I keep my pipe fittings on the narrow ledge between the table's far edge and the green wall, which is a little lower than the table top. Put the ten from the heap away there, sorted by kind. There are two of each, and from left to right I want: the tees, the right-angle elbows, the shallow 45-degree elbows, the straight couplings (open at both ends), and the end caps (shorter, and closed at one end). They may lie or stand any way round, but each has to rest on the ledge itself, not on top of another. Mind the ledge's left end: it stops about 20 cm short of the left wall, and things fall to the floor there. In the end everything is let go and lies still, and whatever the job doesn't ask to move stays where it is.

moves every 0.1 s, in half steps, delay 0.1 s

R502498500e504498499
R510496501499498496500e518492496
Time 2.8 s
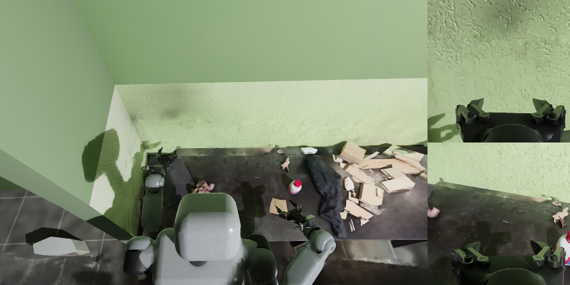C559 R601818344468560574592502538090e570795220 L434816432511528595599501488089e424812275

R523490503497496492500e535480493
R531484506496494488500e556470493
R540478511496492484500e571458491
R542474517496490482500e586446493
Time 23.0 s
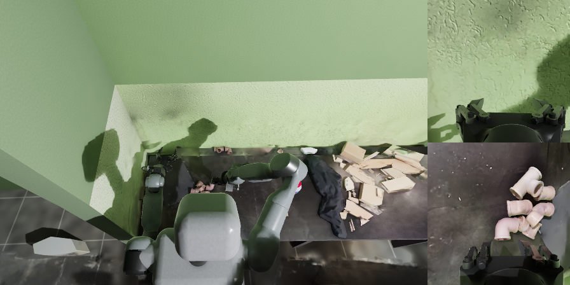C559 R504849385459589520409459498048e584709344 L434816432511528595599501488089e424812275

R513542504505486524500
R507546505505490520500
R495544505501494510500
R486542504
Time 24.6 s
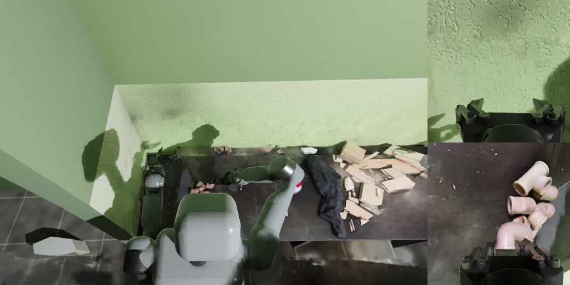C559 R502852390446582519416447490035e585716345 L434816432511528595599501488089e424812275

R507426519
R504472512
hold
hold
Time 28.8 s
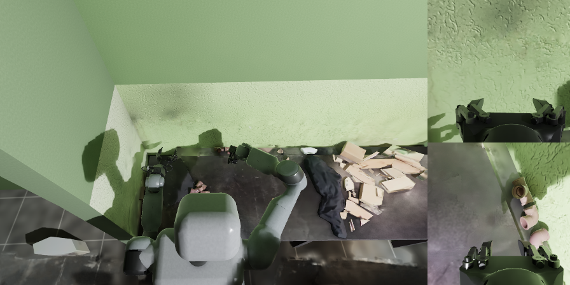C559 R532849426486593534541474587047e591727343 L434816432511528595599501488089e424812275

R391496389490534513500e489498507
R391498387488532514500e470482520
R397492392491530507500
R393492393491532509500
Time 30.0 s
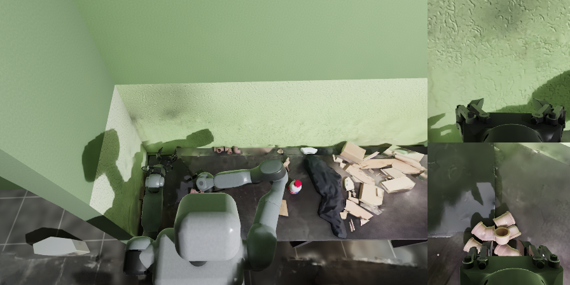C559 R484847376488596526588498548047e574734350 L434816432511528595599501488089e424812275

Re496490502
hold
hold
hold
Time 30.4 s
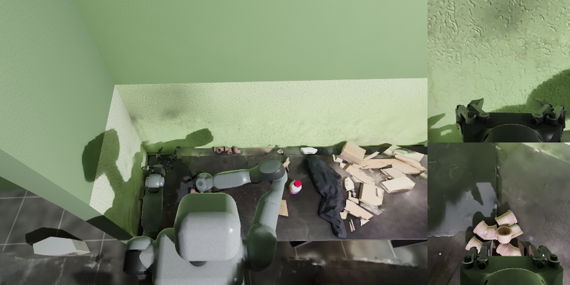C559 R484847376488596526588498548047e575733350 L434816432511528595599501488089e424812275

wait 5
R504502501500490516500
R510506503502482530500
R535512506502482532500
R533514502500482532500
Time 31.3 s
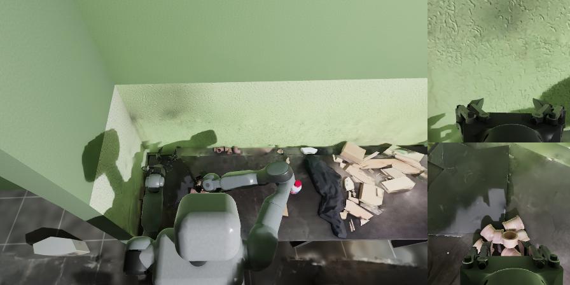C559 R483847377467591525579512560047e585734345 L434816432511528595599501488089e424812275

R531520504500484528496
R528528511499486524500
R512544515500496512500
R498558518
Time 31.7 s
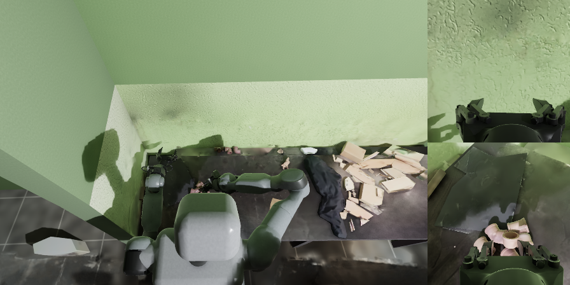C559 R486851379449584522570525567044e595737339 L434816432511528595599501488089e424812275

R479552507
R476542505
R484528502498498500495
R490518501498498500495
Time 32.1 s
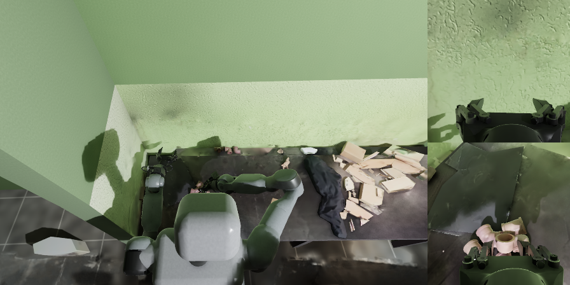C559 R481859380449583521570526567043e591741341 L434816432511528595599501488089e424812275

R500516500500500498482
R505514495500500498484
R509512495500500498490
R510510497498500498490
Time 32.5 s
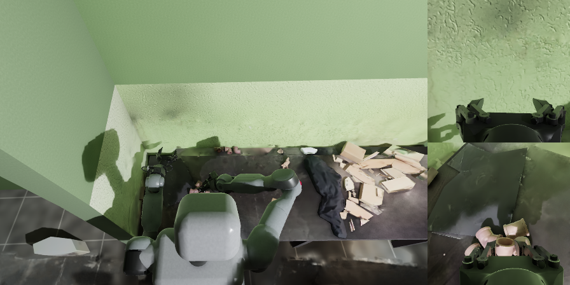C559 R480859381448583521569526568034e590742341 L434816432511528595599501488089e424812275

R510490497498502498490
R510470499
R509444507
R510430515
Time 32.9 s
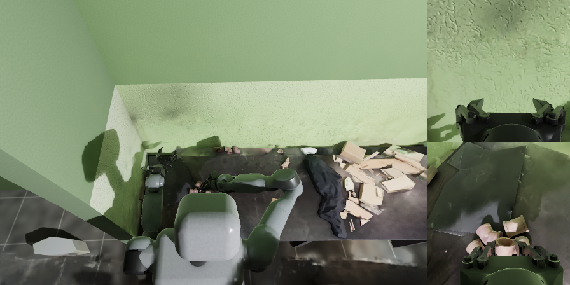C559 R482855379450584520570526567034e592740341 L434816432511528595599501488089e424812275

R508452515
R504480512
R501496504
R500496502
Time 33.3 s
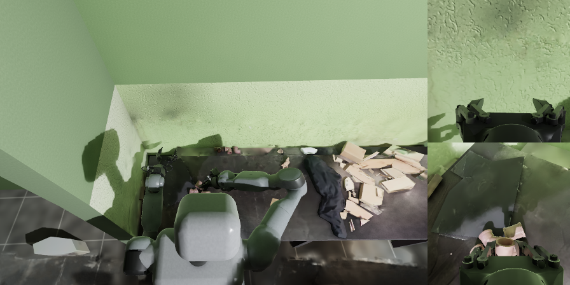C559 R483849381449584521570526567034e595736339 L434816432511528595599501488089e424812275

R500496502
R500496502
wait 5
R520500514502504500490
R540502527502510500490
R582504554504522499490
R612506572506530499490
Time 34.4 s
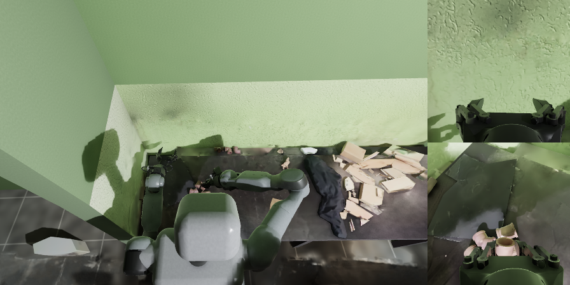C559 R490849386450583526574525562034e599736336 L434816432511528595599501488089e424812275

R632508582506534499490
R634510582506536499490
R634510582506536499490
R633510580506534499490
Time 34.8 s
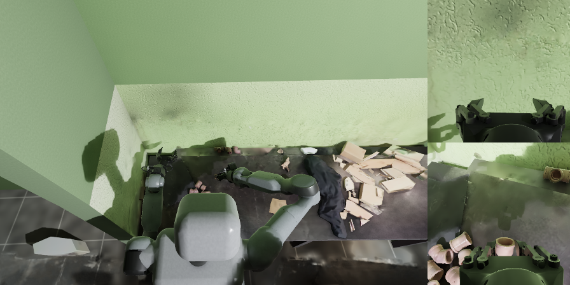C559 R515850403458581540587523544034e607735328 L434816432511528595599501488089e424812275

R632508582506534499490
R631508580506534499490
R629508580506534499490
R629508578506534499490
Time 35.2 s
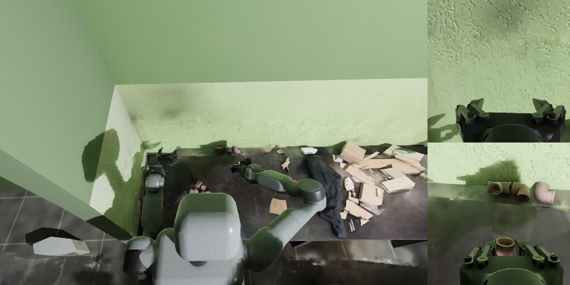C559 R541851419470579553595521523034e611736324 L434816432511528595599501488089e424812275

R629508578506534499490
R629508578506534499490
R629508580508534499490
R625508579508534499490
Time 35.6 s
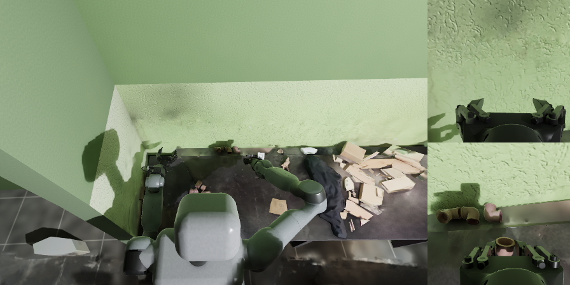C559 R570852438486576563598521497034e611738324 L434816432511528595599501488089e424812275

R621510577506532499490
R621508579506532499490
R621508579506532499490
R619510579506532499490
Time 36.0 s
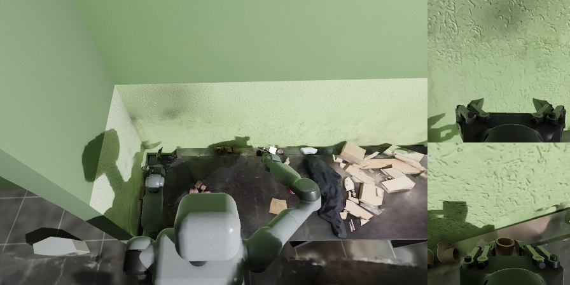C559 R596853454501573568594522475034e604745329 L434816432511528595599501488089e424812275

R598534570504526499490
R575560563504522498490
R535576536502512498490
R500576514
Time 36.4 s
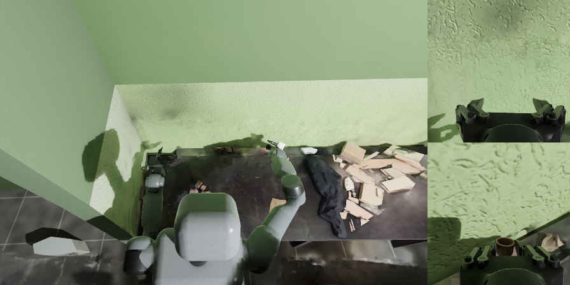C559 R610861464510571570591522464034e594754335 L434816432511528595599501488089e424812275

R492556501
R494536499
R496516501500500500517
R495514495498498500517
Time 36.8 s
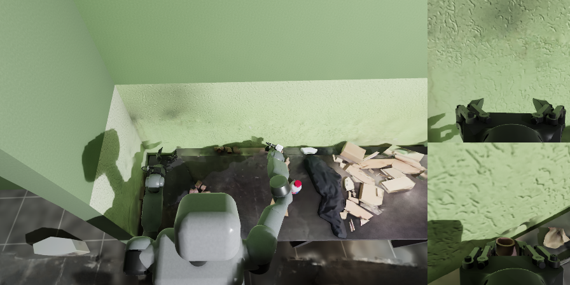C559 R609868465510571570591522464037e585762338 L434816432511528595599501488089e424812275

R495512495498498500513
R500504498
R498504498
R498504498
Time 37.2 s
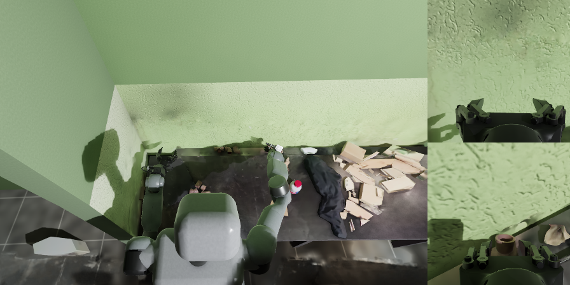C559 R608869465509572569591523465050e585762337 L434816432511528595599501488089e424812275

hold
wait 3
R499488490
R497478480
R499450458500496500500
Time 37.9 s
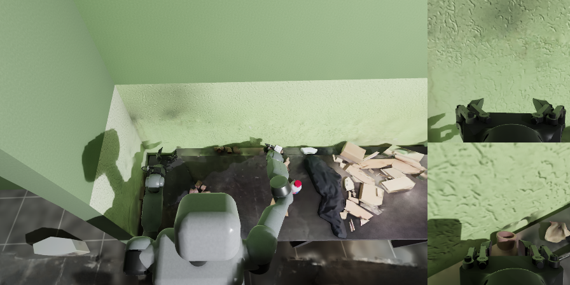C559 R607867461509572569591521465050e593756334 L434816432511528595599501488089e424812275

R500428439500494500500
R471428419500482500500
R442438409500472500500
R415466404498470500500
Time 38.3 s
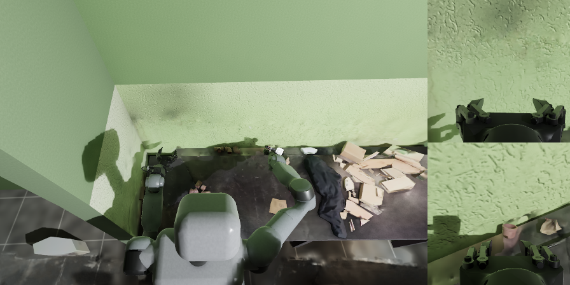C559 R599856448501572569595520477050e608745325 L434816432511528595599501488089e424812275

R406480409500472500500
R393492409500470500500
R393494409500470498500
R396492411498470498500
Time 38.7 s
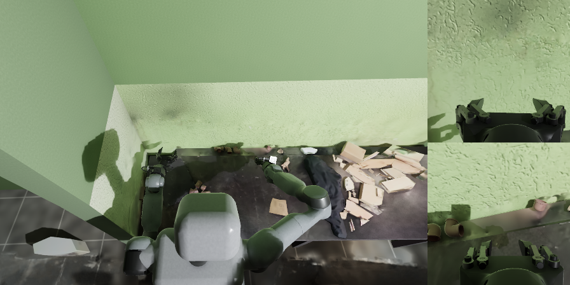C559 R576854427486572568598518501050e617738315 L434816432511528595599501488089e424812275

R394492411498470500500
R394492413500472498500
R394494411500472498500
R390492411498470500500
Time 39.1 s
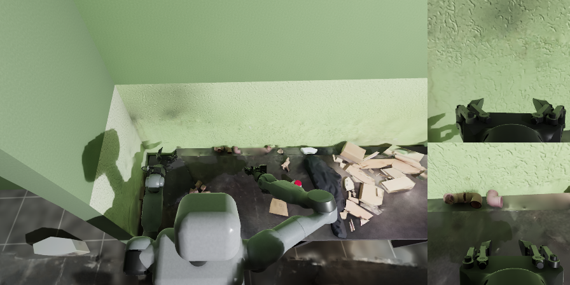C559 R557853412475573564597516520050e620736312 L434816432511528595599501488089e424812275

R394492413498470500500
R392492413500470498500
R392494411500470498500e500508500
R387494410498468498500e495510507
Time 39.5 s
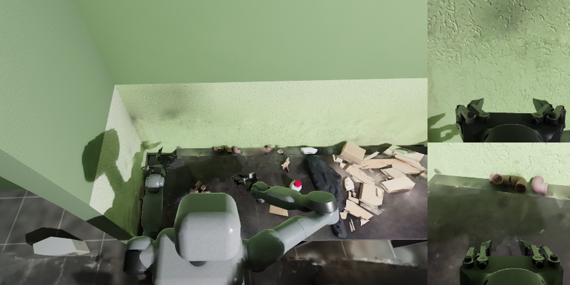C559 R533851392462574556589514543050e619736312 L434816432511528595599501488089e424812275

R387494410498470498500
R385492410498470500500
R385496406498468500500
R387496410498470498500
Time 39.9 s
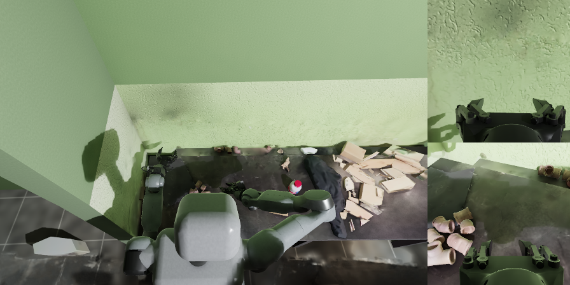C559 R514850377453574548580513558050e617737316 L434816432511528595599501488089e424812275

R387496408498470498500
R401496420498472498500
R419500432498476498500
R444500455500484500500
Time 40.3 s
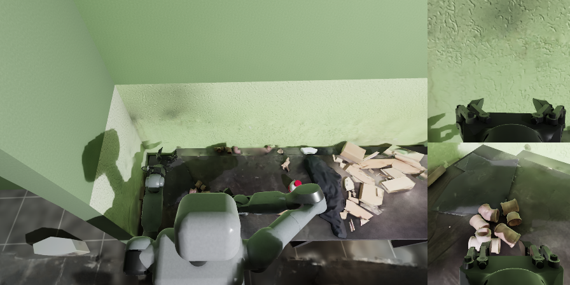C559 R494850361446576537567512573050e610740324 L434816432511528595599501488089e424812275

R462500469500488500500
R484500484
R493500495
hold
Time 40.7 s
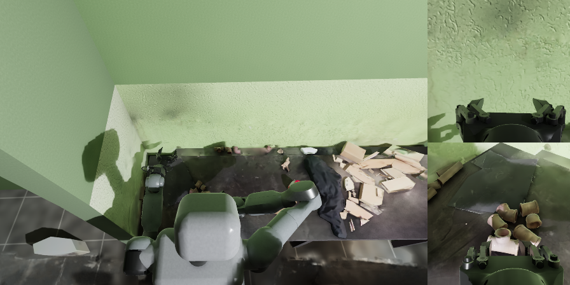C559 R490850358445576535565512575050e607742327 L434816432511528595599501488089e424812275

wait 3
R485520506
R470540514
R466540515
R471532512
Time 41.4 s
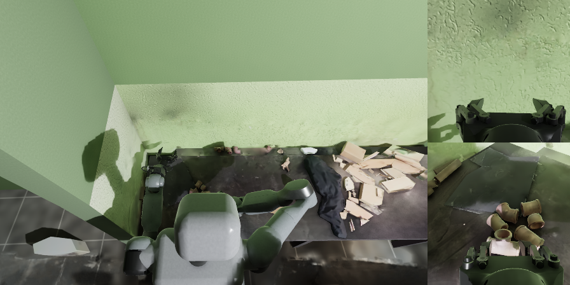C559 R486856360445576535565512575050e603745330 L434816432511528595599501488089e424812275

R477524511
R481522511
R485514508498500502491
R490508503498500502491
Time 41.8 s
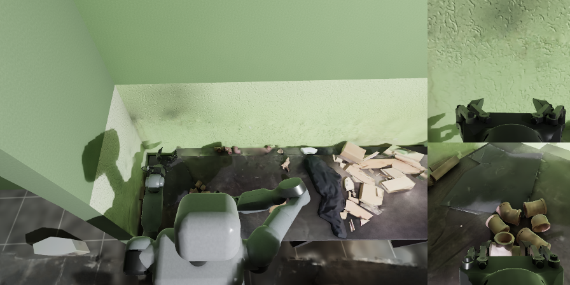C559 R483860362445576535564513575048e599748333 L434816432511528595599501488089e424812275

R494502503500500500478
R496500501500500500483
R498498502500500500489
R500498502500502500494
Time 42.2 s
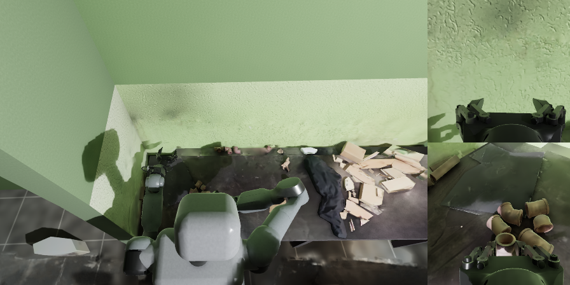C559 R482861362445576535564513575033e598748334 L434816432511528595599501488089e424812275

R498478502500502500494
R498456502500500500494
R498430514502500502504
R501416524
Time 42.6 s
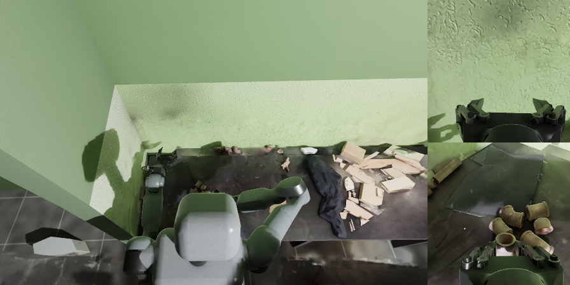C559 R482854362445576534564513575033e600746333 L434816432511528595599501488089e424812275

R501444520
R502476512
R504498501
hold
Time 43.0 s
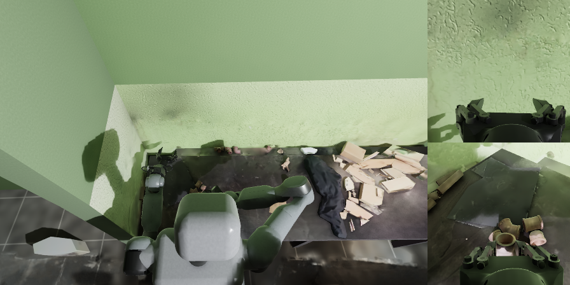C559 R482847365445576535565513575033e602742332 L434816432511528595599501488089e424812275

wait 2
R503498522498504500500
R504496544498508500500
R506492590498516500500
R505492618498522500500
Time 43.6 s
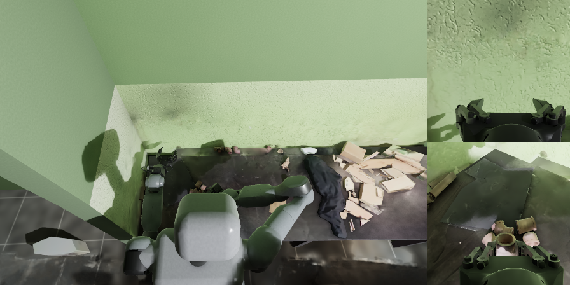C559 R484848373447577536570514570033e600741334 L434816432511528595599501488089e424812275

R506490638500526500500
R506494638498524500500
R506496640496524501500
R506496642496526501500
